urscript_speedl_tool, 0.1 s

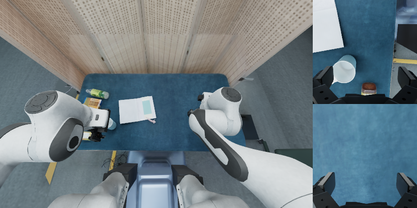R 255 663 178, -2 100 1, 99 2 -15, 80. L -271 559 96, 1 100 -2, 0 -2 -100, 85. Camera 870, 0 93 38, 100 0 0

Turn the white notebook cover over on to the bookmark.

speedl(in_tool([-0.008, 0.029, -0.011, 0.00, 0.00, 0.00]), a=5) # right
rq_move(16) # right
speedl(in_tool([0.000, 0.000, 0.000, 0.00, 0.00, 0.00]), a=5) # left
rq_move(0) # left
